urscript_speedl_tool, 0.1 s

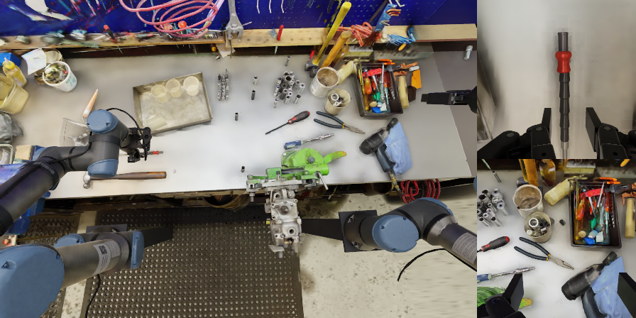R 567 561 329, -5 86 50, 100 1 8, 88. L -388 940 276, 0 100 -1, 6 -1 -100, 34. Camera 985, 2 97 25, 100 -2 0

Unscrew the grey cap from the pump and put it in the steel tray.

speedl(in_tool([0.000, 0.000, 0.000, 0.00, 0.00, 0.00]), a=5) # right
rq_move(0) # right
speedl(in_tool([0.000, -0.002, -0.011, 0.00, 0.00, 0.00]), a=5) # left
rq_move(157) # left
